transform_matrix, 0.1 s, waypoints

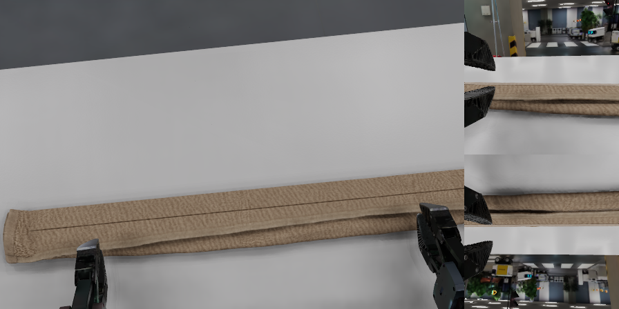R 425 -349 58, 94 0 -35, 35 1 94, 23. L 426 151 58, 94 0 -35, -35 1 -94, 23. Camera 135 -18 841, 48 -6 -88, -12 -99 0
right matrix: 0.002 0.352 0.936 0.425 1.000 0.006 -0.004 -0.349 -0.007 0.936 -0.352 0.058; gripper: 0.023
left matrix: -0.001 -0.352 0.936 0.426 -1.000 0.006 0.001 0.151 -0.006 -0.936 -0.352 0.058; gripper: 0.023

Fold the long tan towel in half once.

right matrix: 0.005 0.343 0.939 0.394 1.000 -0.001 -0.005 -0.350 -0.001 0.939 -0.343 0.073; gripper: 0.030
left matrix: -0.007 -0.343 0.939 0.397 -1.000 0.001 -0.007 0.159 0.001 -0.939 -0.343 0.073; gripper: 0.030
